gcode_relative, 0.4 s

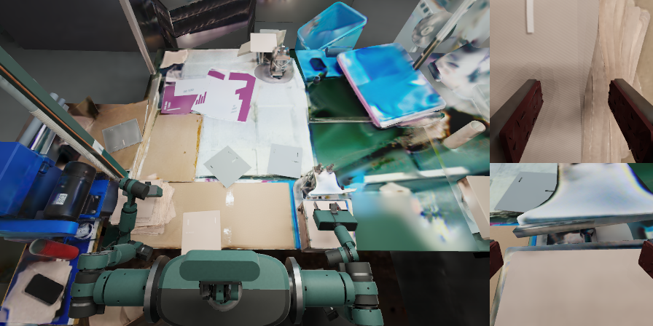R 322 -420 203, 79 0 -61, -1 -100 -2, 86. L 399 412 80, 17 -1 -98, 2 -100 1, 40. Camera 18 -36 1186, 46 -2 -89, 1 -100 2

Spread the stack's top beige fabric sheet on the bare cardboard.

T2 G91 G1 X-0.5 Y0.1 Z-4.6 A0.0 B0.0 C0.0 S38.6
